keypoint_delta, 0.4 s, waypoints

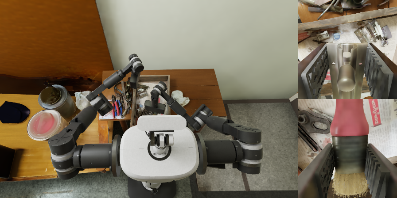R 53 1190 554, 4 100 0, 95 -4 -30, 28. L -87 1043 709, 0 100 0, 18 1 98, 32. Camera 1279, 0 87 50, 100 0 0

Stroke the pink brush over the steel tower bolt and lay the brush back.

R513443494469480551417493578 L500501500495499469506499532
